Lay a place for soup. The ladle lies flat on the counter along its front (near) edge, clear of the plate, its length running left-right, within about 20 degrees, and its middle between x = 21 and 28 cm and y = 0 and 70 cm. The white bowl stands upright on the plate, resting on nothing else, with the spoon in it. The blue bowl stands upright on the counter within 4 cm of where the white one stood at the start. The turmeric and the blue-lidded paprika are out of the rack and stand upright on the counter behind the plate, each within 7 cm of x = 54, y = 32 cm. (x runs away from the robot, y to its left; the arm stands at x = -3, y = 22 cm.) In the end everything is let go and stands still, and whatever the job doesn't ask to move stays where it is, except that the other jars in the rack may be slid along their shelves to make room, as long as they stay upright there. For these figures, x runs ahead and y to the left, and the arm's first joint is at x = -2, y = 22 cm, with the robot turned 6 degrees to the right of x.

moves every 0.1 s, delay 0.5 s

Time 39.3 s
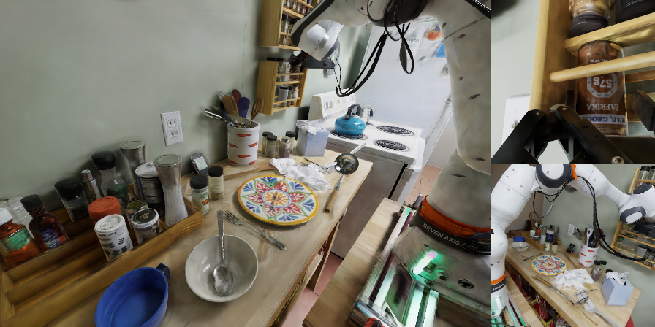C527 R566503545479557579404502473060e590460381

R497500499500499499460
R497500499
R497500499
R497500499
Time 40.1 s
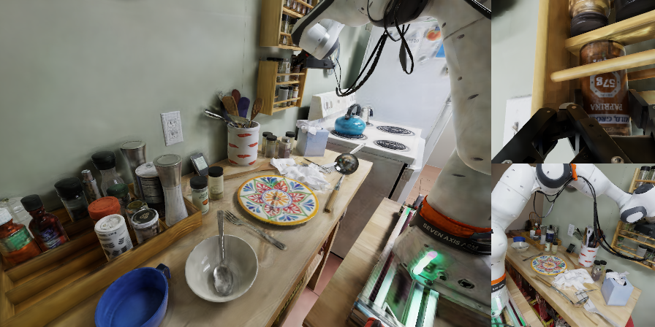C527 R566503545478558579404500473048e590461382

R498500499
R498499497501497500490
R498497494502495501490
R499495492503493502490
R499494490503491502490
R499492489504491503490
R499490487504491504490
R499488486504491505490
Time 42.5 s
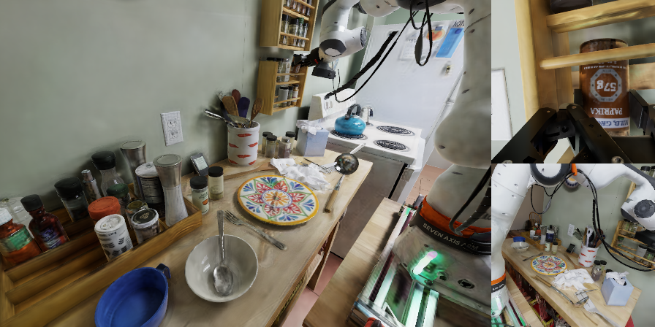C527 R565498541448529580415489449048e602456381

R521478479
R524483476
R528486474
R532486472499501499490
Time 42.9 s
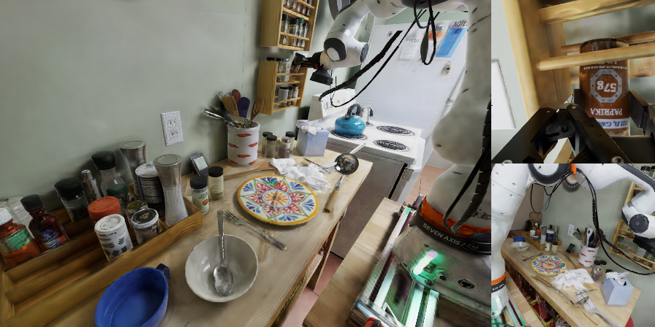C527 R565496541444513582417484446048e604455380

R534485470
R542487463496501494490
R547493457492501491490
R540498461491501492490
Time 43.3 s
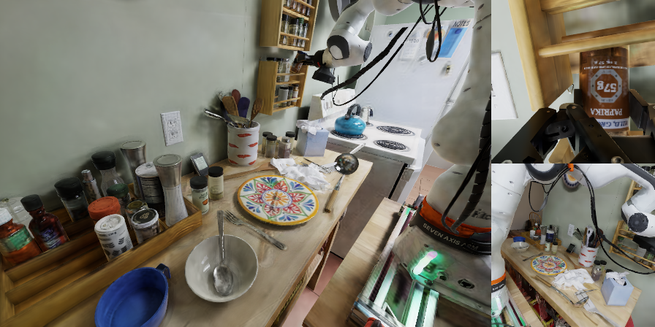C527 R567493539444512582417484446048e606453377

R534497454490499491490
R528498447489497489490
R524499448490496489490
R513507446492495492490
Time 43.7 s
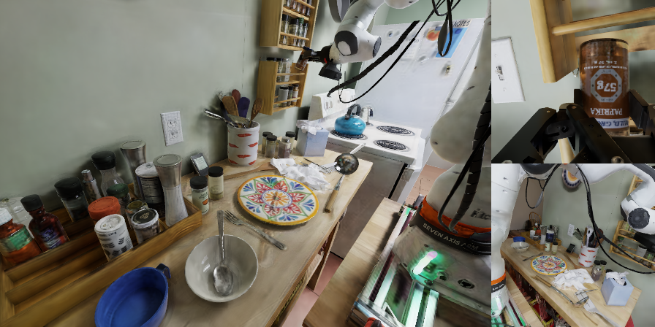C527 R575488534444513582417487446048e608449371

R503516446494495494490
R497525447495494496490
R492529447495493496490
R490530447496492495490
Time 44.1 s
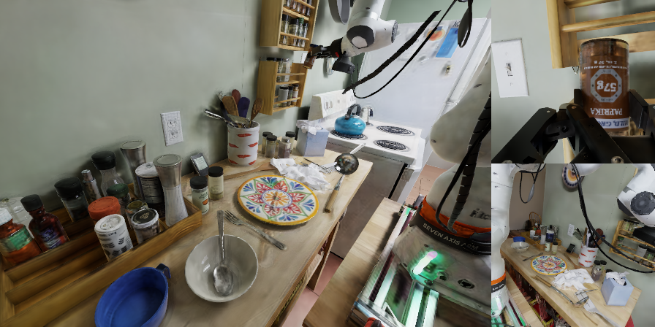C527 R579486526443523579418492443048e610446364

R490527448497493494490
R490526447498493494490
R490525446498493494490
R491524448498493494490
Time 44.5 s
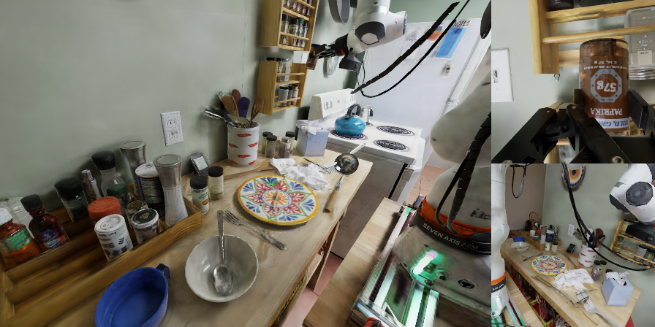C527 R578489515439529574422493438048e612443356

R491525447498492494490
R491525447498492494490
R492525449498492495490
R491525449499492495490
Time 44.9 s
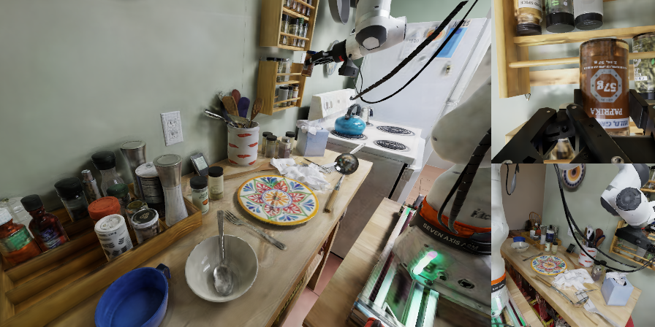C527 R571496504434533568427494432048e612441350

R491525448499492495490
R492524450499493494490
R491525449499493494490
R491525449499493494490
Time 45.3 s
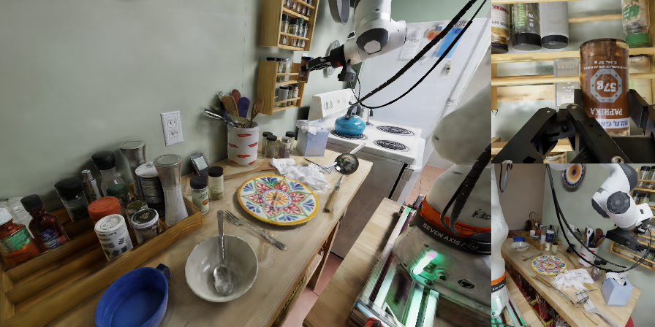C527 R564503493429536561434496425048e613440345

R492524450499493494490
R492525451499492494490
R492524452499492495490
R493523455499493495490
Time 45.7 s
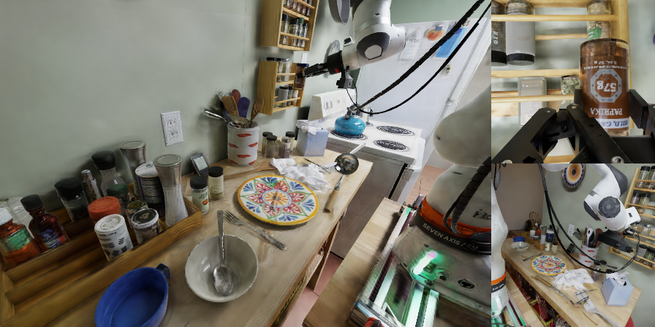C527 R556510481425539553441497419048e613440340

R499518464499495496490
R500515468499496496490
R502513472500497496490
R503512474500497496490
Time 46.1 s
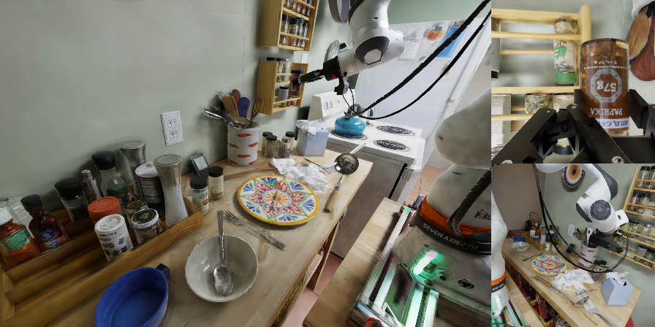C527 R550516471422542547448498415048e614440336

R504512475500497496490
R505510478500498496490
R507509480500498496490
R508508482500499497490
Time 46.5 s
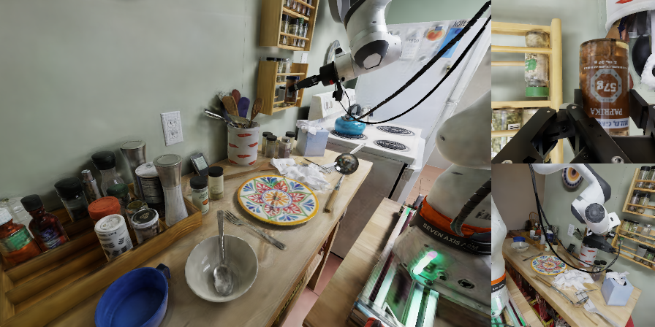C527 R545521463420543541453498412048e614440334

R508508482500499497490
R508508483500499497490
R508507484500499497490
R510506486
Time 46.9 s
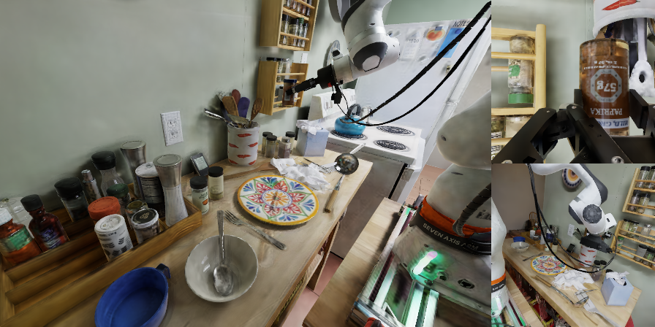C527 R542523458419545538457499410048e614440333

R512504488
R513504489
R513503490
R513503490
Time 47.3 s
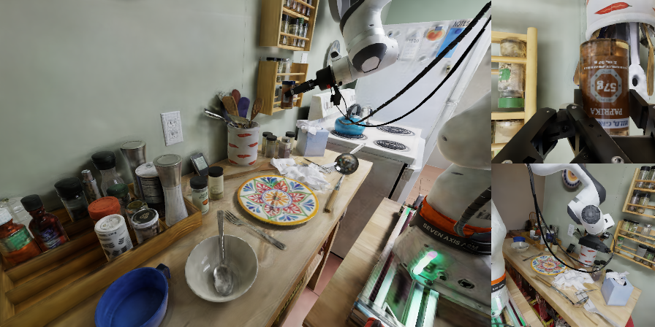C527 R541525456419545536459499409048e614440332

R513503490
R513502491
R511501495
R509500498
R505500501
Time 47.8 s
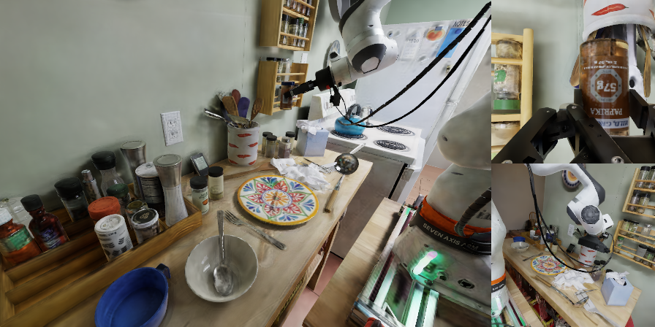C527 R540525455419546535460499409048e615440332

R502501503
R500501503
R499502503
R498501503
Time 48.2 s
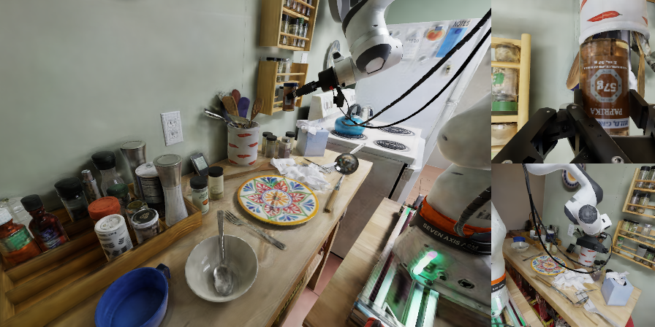C527 R543526453419547536460500408048e615440329

R498501503
R498501502
R498501502
R498501502
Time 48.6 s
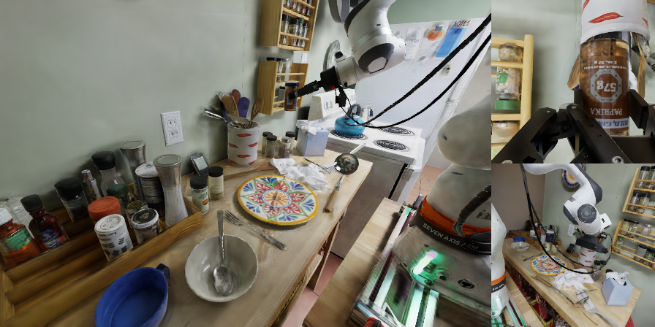C527 R544525452420547536459501409048e616440328

R498501502
R498501502
R498501503
R498500502
R498500502
hold
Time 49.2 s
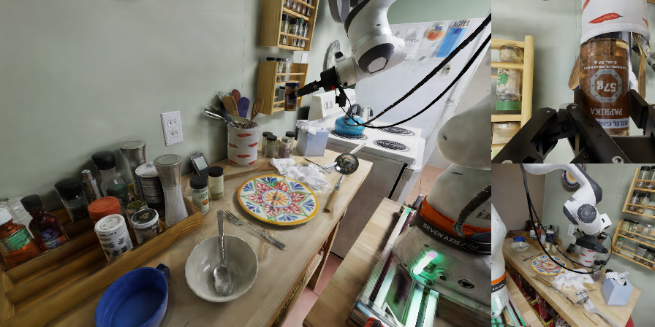C527 R544526453420547536459500409048e616440328

hold
hold
hold
hold
R491506489500497501490
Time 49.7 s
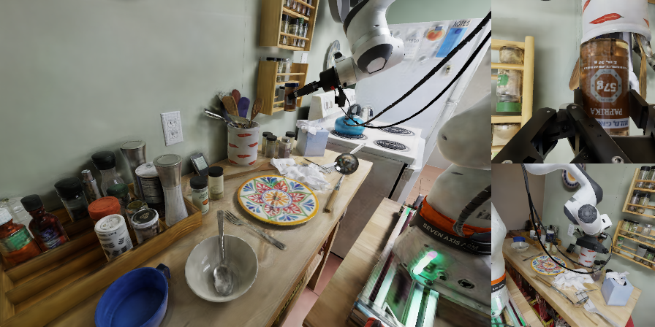C527 R544526453420547536459500409048e616440329

R482513479500493501490
R476519471500490502490
R472523464501488502490
R472524462502487503490
R473522464502488504490
R472521464503488505490
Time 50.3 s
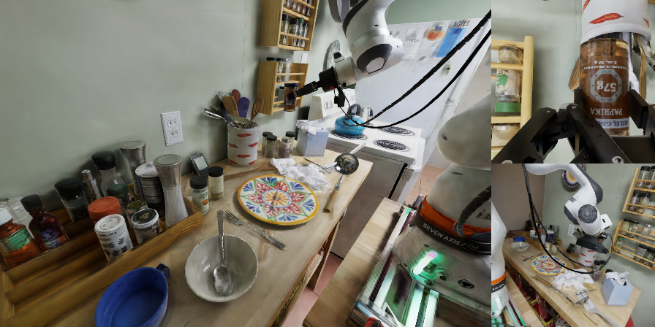C527 R542526453420548535460500409048e615440329

R471520465503488505490
R472519466503488505490
R471519466503488505490
R470520467503488505490
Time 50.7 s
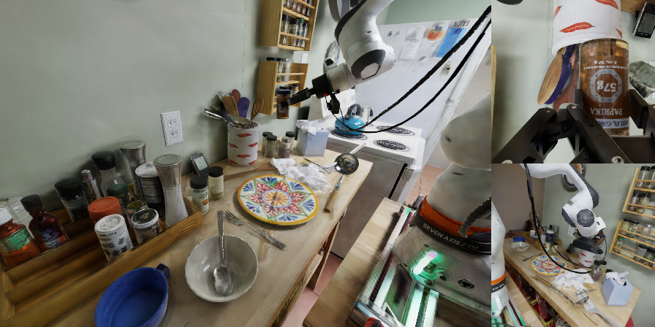C527 R534533444417549526470499405048e614440331

R470519469502488505490
R468520469502489504490
R467519471502489504490
R466518473502490504490
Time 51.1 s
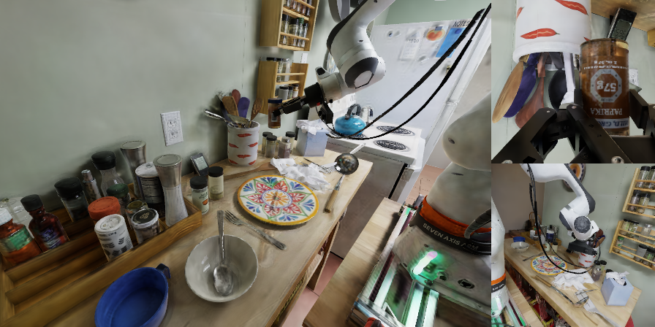C527 R525540433413547514483499402048e612440335

R464517475502490504490
R462517477502490504490
R463517479502491503490
R461517480502491503490
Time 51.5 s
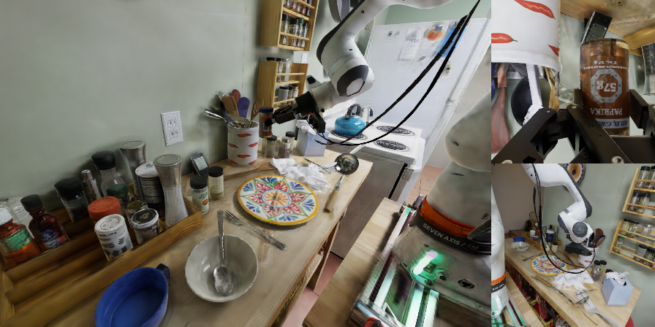C527 R517546424412547505493498400048e610440338

R461518480502491503490
R462518481502491503490
R461520482502491503490
R461522482502491503490
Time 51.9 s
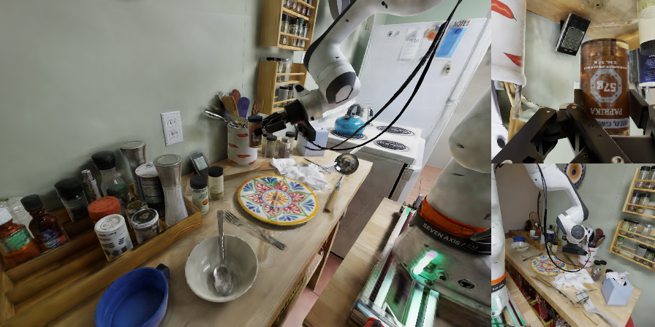C527 R507552415412547496504498400048e605441343

R462522484502491502490
R466529486502493502490
R470535488502494502490
R477532493503496502490
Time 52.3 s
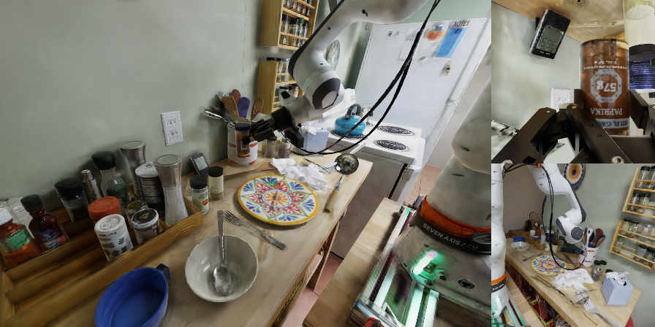C527 R496558408413547486514498401048e600443349

R483538497502498503490
R488541501502500503490
R492532503502501503490
R494528503503501503490
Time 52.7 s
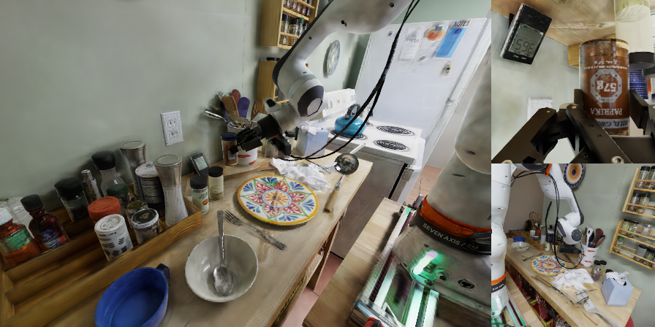C527 R486564401415547478524497403048e593446356

R495524502503501503490
R497520501503501503490
R499518500502501503490
R500514500502501503490
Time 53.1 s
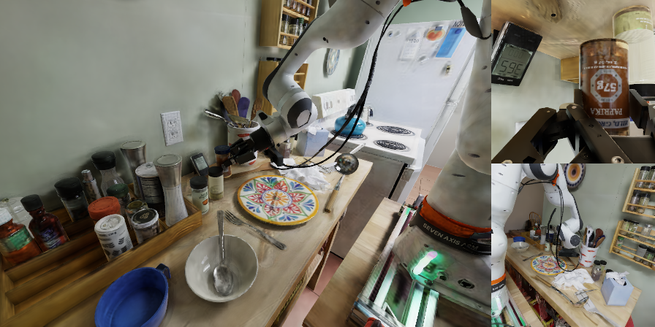C527 R482577398416547475527497404048e586452364

R500510501502501503490
R499505502503501503490
R499501503503501503490e494501497
R500502502502501503490e494501496
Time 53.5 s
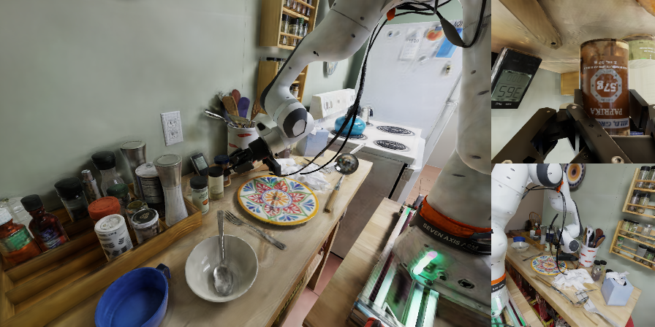C527 R481584398416547475527497404048e583455368

R500502501502501503490
R501501501502501502516
R502501501502501502516
R507499501502501502516
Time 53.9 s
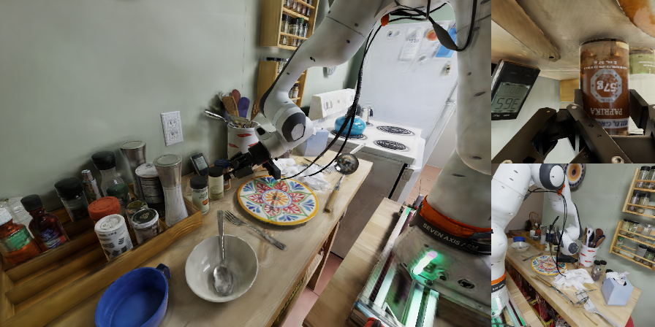C527 R481587398416547475527497404048e581457370

R511496501501500502510
R521487503
R529478505
R542463508500505499500
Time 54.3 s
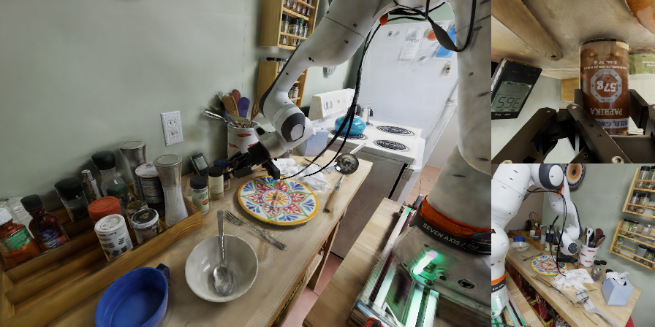C527 R481587398415547476527499404054e580457369

R553450510500510497500
R561440510499514495500
R550450504499511495500
R552450503499512494500
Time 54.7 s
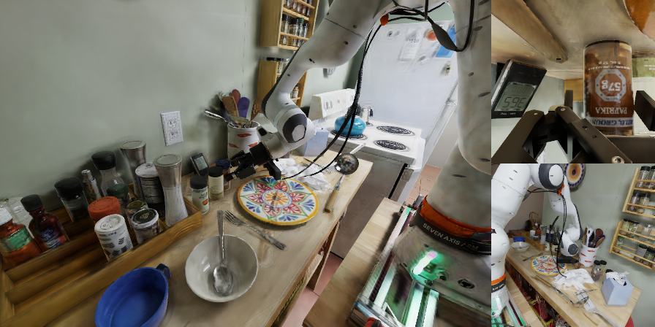C527 R483587400414546477526500403064e581456368

R554451503499514493460
R561449507499516492460
R565444509499517492460
R568441510499518493460
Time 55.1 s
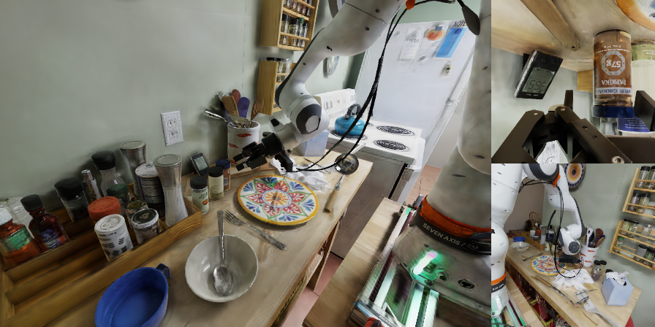C527 R494578406413547485517500401064e589450362

R568440510500519493460
R568442509500519493468
R552458503500514495478e552505437
R535474497500509497487e536505456
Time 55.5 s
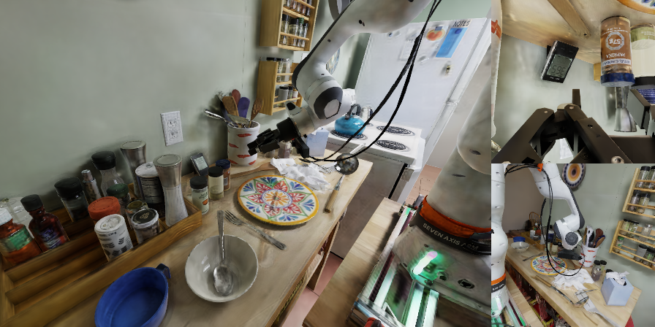C527 R506565411415552497503500400047e601443348

R521489494500505498500
R513499493499502497500
R509502495499501497500
R508502497499501497500
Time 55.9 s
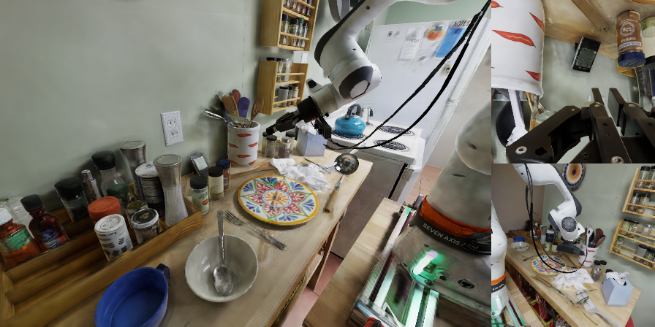C527 R522549416419557512485500401009e615440331

R507500498
R505498498
R503497498
R501498499
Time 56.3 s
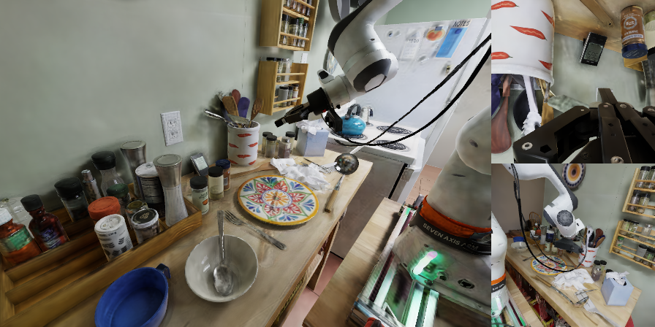C527 R527545416419557516481500402000e622441323

hold
hold
hold
hold
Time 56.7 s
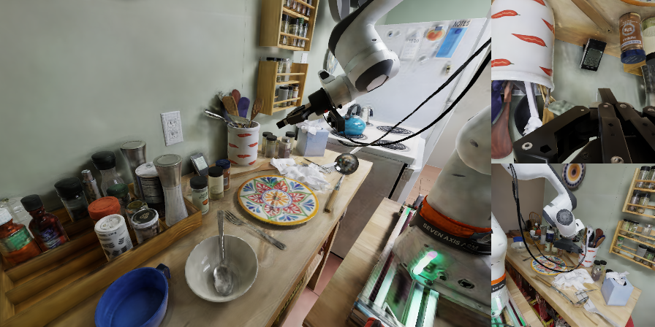C527 R529545416421559516480500402001e623441322

hold
hold
hold
hold
